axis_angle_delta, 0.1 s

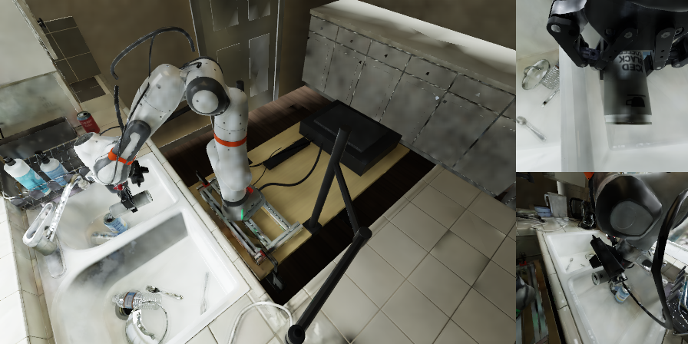R 367 -194 21, -3 18 -98, -16 -97 -18, 57. Camera 321 574 918, -41 -50 -77, -77 63 0

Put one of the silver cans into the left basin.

position: 0.7 8.3 4.6; rotation: -0.96 -0.25 -0.15 4.3; gripper: 5.7
